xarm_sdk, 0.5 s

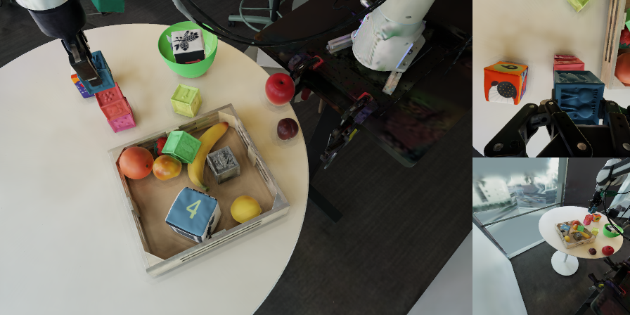R 677 -280 177, 0 0 -100, 31 95 0, 49. Camera 747 234 648, -30 -34 -89, -75 66 0
arm.set_servo_cartesian([677.4, -279.5, 177.5, -180.0, 0.2, 162.2])
arm.set_gripper_position(471)

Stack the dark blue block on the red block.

arm.set_servo_cartesian([674.1, -279.3, 150.3, -180.0, 0.1, 160.1])
arm.set_gripper_position(83)
